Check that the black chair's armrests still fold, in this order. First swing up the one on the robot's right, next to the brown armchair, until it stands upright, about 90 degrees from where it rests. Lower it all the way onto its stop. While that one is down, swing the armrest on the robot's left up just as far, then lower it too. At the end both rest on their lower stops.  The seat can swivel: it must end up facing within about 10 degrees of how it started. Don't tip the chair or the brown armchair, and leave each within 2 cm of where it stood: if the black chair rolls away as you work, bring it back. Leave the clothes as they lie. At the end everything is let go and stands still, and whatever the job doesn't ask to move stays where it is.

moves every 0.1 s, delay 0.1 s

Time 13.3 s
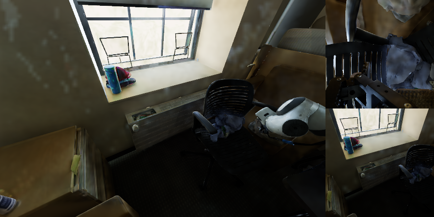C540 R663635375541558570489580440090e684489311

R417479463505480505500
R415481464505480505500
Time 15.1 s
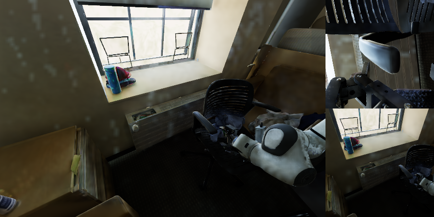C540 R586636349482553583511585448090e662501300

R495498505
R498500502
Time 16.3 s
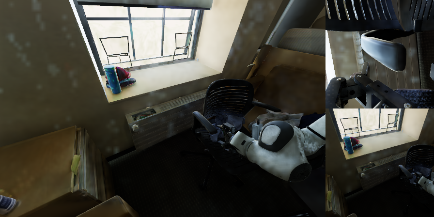C540 R584635351481553583512585448090e662502302

R488532542
R490531539
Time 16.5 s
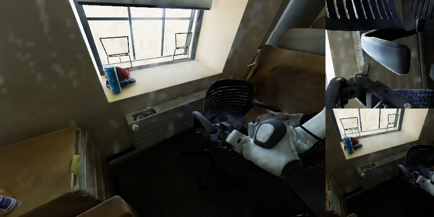C540 R582638356481553583512585448090e662505304

R490527533
R489506524
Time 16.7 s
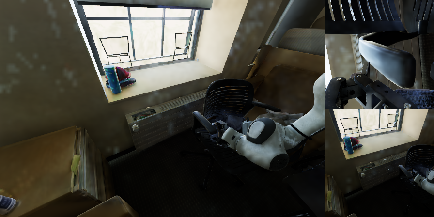C540 R582643362482553583512585448090e661510306

R489486517
R491470510499498501500
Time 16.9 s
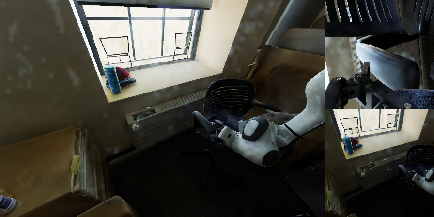C540 R581645366482554582512584448090e661513308

R495462504497498501500
R499452502495498500500
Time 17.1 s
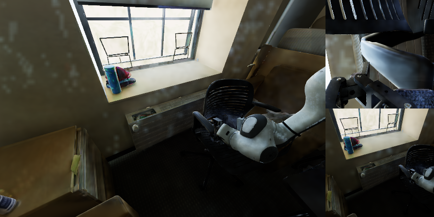C540 R579642368481554582512584448090e662512308

R503444502493499500500
R505437508491499500500
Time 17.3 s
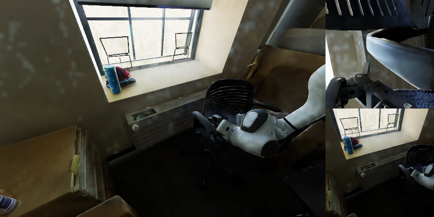C540 R577638369480556580512583446090e664509308

R504429514491499500500
R504427522490499501487
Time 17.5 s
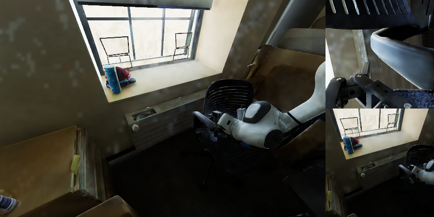C540 R576631371479560577513580441090e667505309

R505429527490499501487
R505437532490499501474
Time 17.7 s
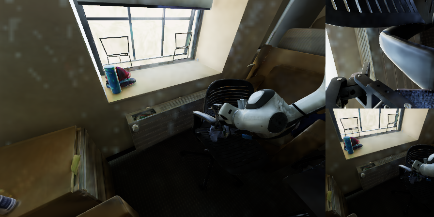C540 R575622374478564573513576437083e671499309

R503445537490499500486
R497453544489499501487
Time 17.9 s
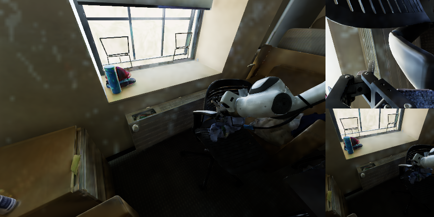C540 R576613379477568569514573433070e676495310

R491458550489499501500
R486463555489499502500
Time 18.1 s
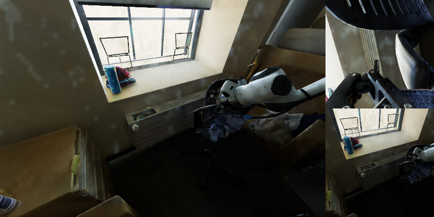C540 R575606386476573564515568428063e679494312

R482470557489499502500
R478482557489499502500
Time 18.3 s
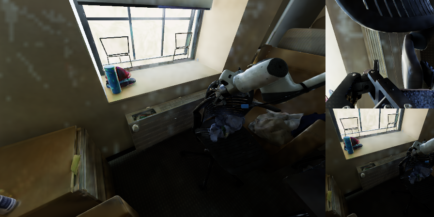C540 R575600394476576560515564425063e682495315

R476491557489499503500
R475499551490499502500
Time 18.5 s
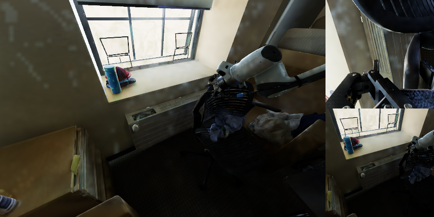C540 R573596403475579555516560422063e683499318

R475505545491500502500
R476509537492500502500
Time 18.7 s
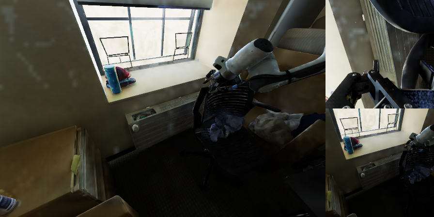C540 R571594411474582552517557419063e683505322

R476511530492500501500
R479510517494500501500
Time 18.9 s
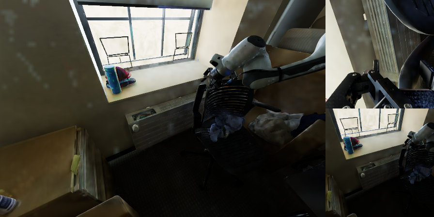C540 R569595417473583549517554417063e682512324

R482508506496501501500
R484506497
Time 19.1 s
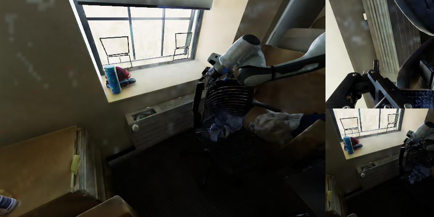C540 R568596421473584547516552416063e680518325

R486504492
R487502490
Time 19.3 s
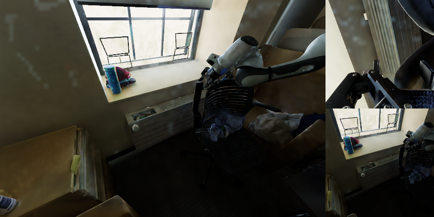C540 R568597423472584547515552416063e679520325

R487501489
R489500491
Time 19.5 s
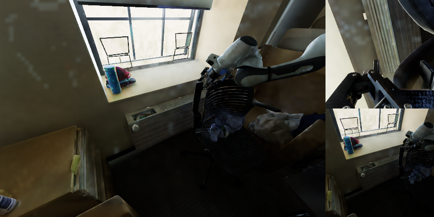C540 R567597422472584546515551415063e678521325

R492500494
R497500499
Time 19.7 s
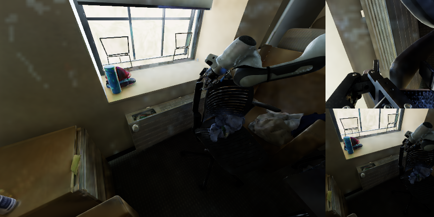C540 R565597420472585545515550415063e677521324

R501501502
R503501503
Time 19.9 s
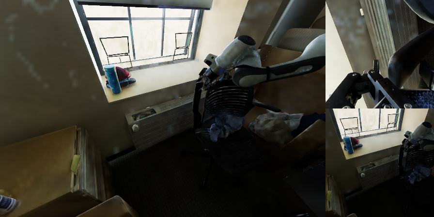C540 R564597420472585545515550415063e676522324

R503501502
hold
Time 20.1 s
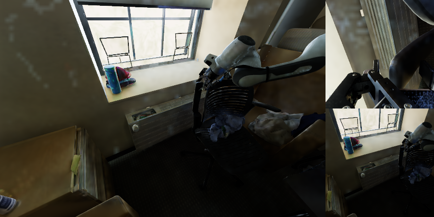C540 R564597420473585545515550415063e676522324

hold
hold
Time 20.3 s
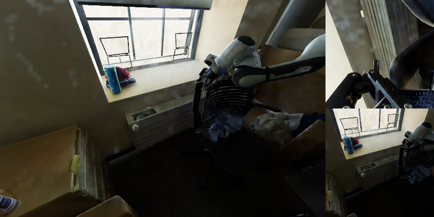C540 R565597420473585545515550415063e676522324

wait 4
R501500493
R503501487
R505502480499499499500
R509502476
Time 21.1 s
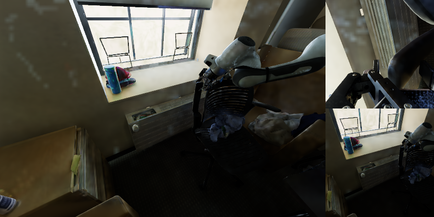C540 R564598419472585545516550415063e676522324

R515498473499500497500
R519495472499501496500
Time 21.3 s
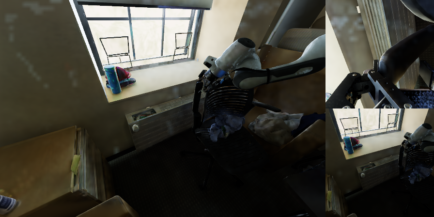C540 R563599416472585544518550415063e677520323

R523496466498500495500
R526498460498500493500
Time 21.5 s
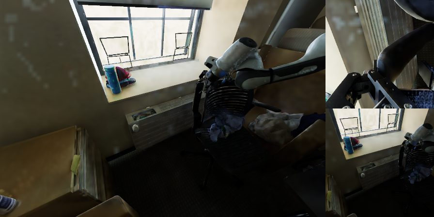C540 R564598413472586543519549415063e678517323

R528502451498500492500
R531506444499501491500
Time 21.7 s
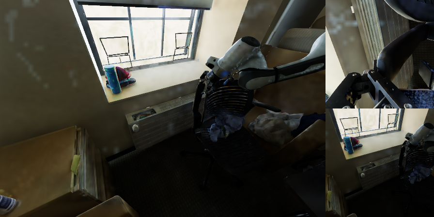C540 R565598409474587542521547414063e679513323

R533515437500501491500
R535523434501502491500
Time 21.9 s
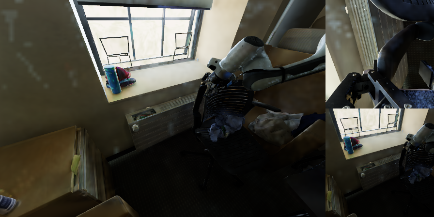C540 R567599402476588541523546414063e680508322

R535531434505502493500
R534535437508503494500
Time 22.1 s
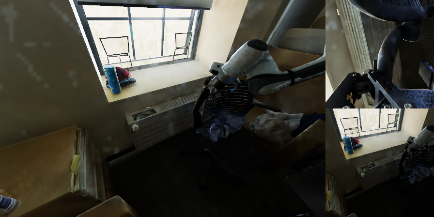C540 R569602393479589540524545414063e681503319

R531540440513504496500
R529542443517505498500
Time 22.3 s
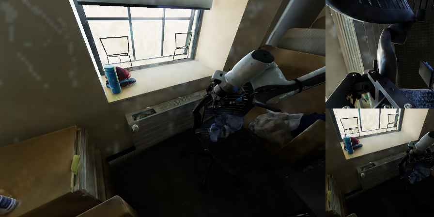C540 R572608385482588544525548416063e680500317

R525544447520505501500
R521546451521505503500
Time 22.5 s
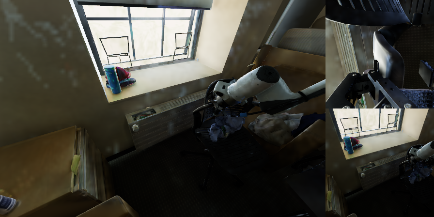C540 R574616377484584552524555420063e676498313

R517547458521504504500
R514547465520504505500
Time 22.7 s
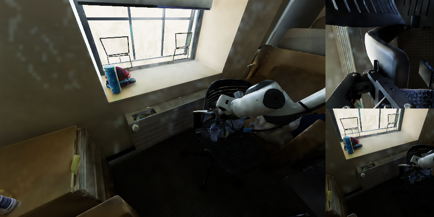C540 R577624369484578561521563425063e671498308

R509545474517503505500
R506544481515502506500
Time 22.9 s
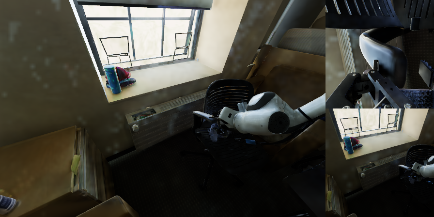C540 R578631364484571569519571432063e666500305

R504538490511501505500
R503531496508500505500
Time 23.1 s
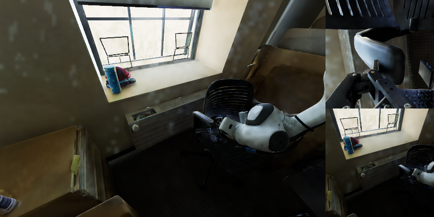C540 R579638360484565574517576437063e662504303

R499521501506500504500
R497515504504500504500
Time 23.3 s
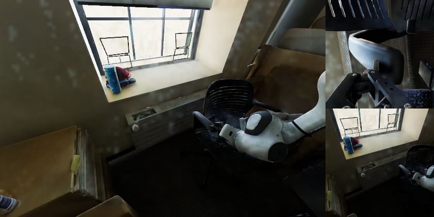C540 R581643359484563576516577439063e660507302

R496508504503500504500
R495504504503499504500
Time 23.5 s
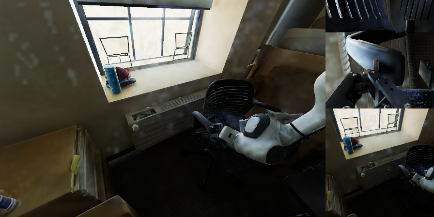C540 R581645359484563576516578439063e659509302

R495501503503499504500
R496501503503499504500
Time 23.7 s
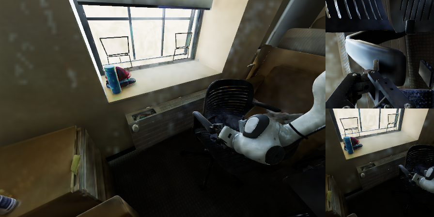C540 R581646359484562577516578440063e659509303

R496501502503499503500
R496501502503499503500
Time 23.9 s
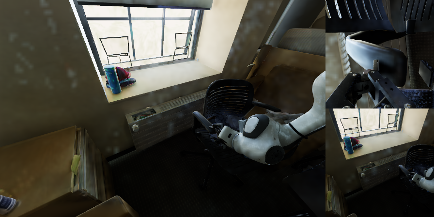C540 R581645360484562577516578440063e659509303

R496501501502500503500
R497501500
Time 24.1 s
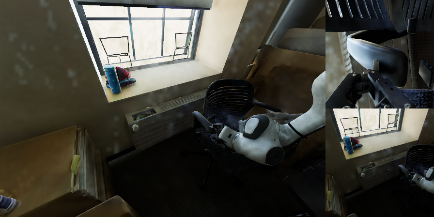C540 R580646360483561577515579441063e659510303

hold
hold
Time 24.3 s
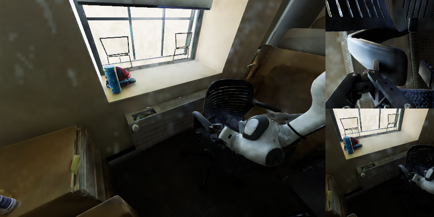C540 R580646360482560578514580441063e658510302

hold
hold
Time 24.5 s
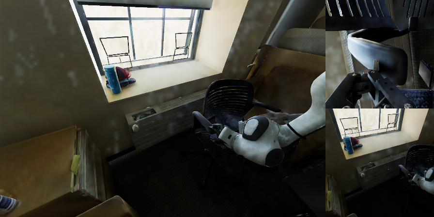C540 R580646360482560578513580442063e658510302

hold
R501506500
R500513501
R500515501
R500516500
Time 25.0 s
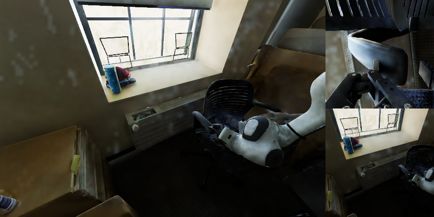C540 R580646360482559578513581442063e658511302

R501505500499500499527
R501494499498500499527
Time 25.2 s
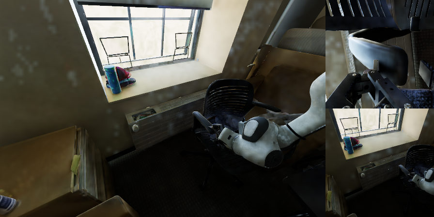C540 R579646360482558579513581443064e658511302

R504484487498500499525
R507474476498500499512
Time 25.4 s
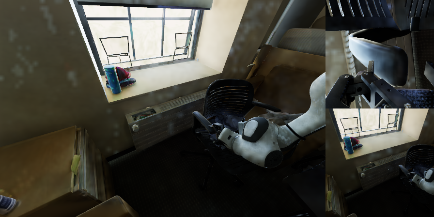C540 R579646360482558579513581443083e658511302

R512456459
R519439445
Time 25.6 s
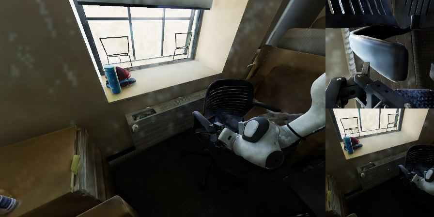C540 R578644358481559579513581443089e658509301

R525423442
R530413444
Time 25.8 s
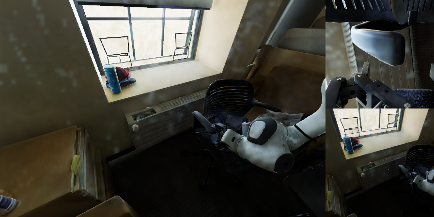C540 R577638351480559578513580442089e659504298

R532417456
R532426467500501496500
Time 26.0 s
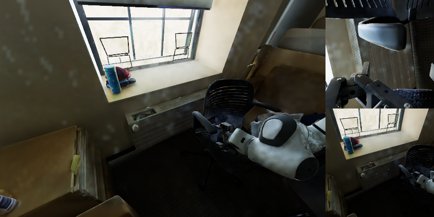C540 R577627343479559578511580442089e662494294

R530450481500500496500
R527471489500500495500
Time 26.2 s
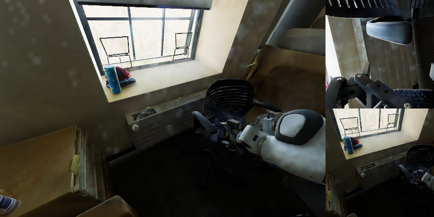C540 R579617339479559578510581442089e666486289

R524488493499501495500
R520497494498501495500
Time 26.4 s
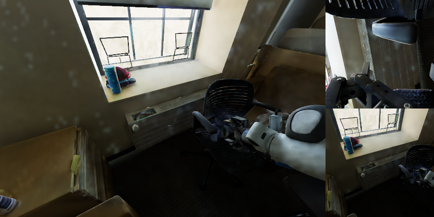C540 R580612338479558579511582443089e668482287

R517498495498501495500
R516497496498501495500
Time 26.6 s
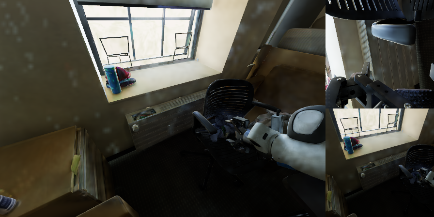C540 R582613338479558579511581443089e669482287

R513495497499501496500
R509493498
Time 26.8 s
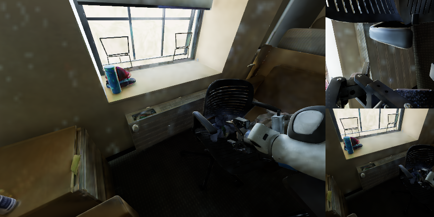C540 R583613337481559578513580442089e669482287

R505493499
R502495499
